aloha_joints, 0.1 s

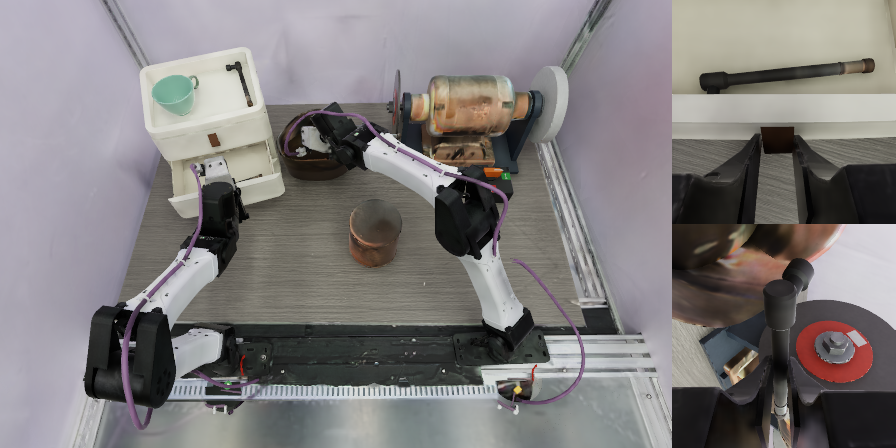R joints 41 129 116 -37 34 -57, 497 -34 157, 77 -7 -64, 63 -5 77, 11. L joints -11 66 30 9 -22 -10, 345 296 125, 88 20 -42, 22 -98 0, 21. Camera -175 30 909, 49 2 -87, -4 -100 -4
[-0.184, 1.156, 0.532, 0.154, -0.376, -0.177, 0.23, 0.714, 2.256, 2.029, -0.642, 0.593, -0.995, 0.12]

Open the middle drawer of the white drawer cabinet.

[-0.200, 1.117, 0.568, -0.024, -0.383, -0.221, 0.00, 0.714, 2.257, 2.029, -0.642, 0.594, -0.995, 0.00]
